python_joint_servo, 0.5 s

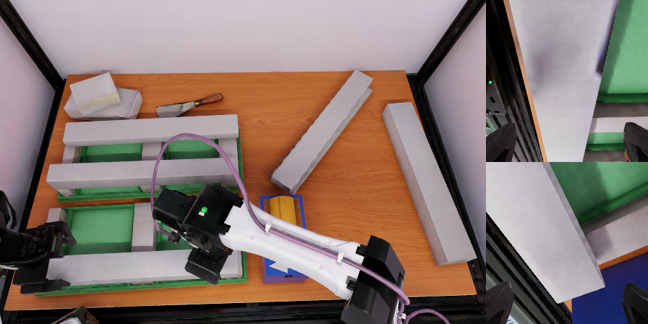R joints 65 114 105 -80 0 -1, 163 39 141, 0 0 -100, 91 -42 0, 78. L joints 32 68 55 -84 14 -61, 143 347 138, 3 -26 -96, 100 7 1, 78. Camera -6 1 870, 47 -2 -88, 0 -100 2
right.servo_j([1.138, 1.992, 1.824, -1.401, 0.003, -0.013])
right.gripper.move(0.078)
left.servo_j([0.553, 1.183, 0.962, -1.466, 0.236, -1.071])
left.gripper.move(0.078)

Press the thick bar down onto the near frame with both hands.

right.servo_j([1.138, 1.992, 1.826, -1.401, 0.003, -0.013])
left.servo_j([0.550, 1.173, 0.966, -1.485, 0.232, -1.072])
